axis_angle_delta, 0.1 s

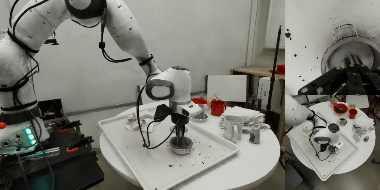R 540 -300 32, 0 1 -100, 70 71 0, 1. Camera 47 -792 485, 51 81 -29, 83 -56 -7

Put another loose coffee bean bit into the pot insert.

position: 0.1 -0.1 0.9; rotation: -0.02 -0.04 -1.00 1.3; gripper: 0.0
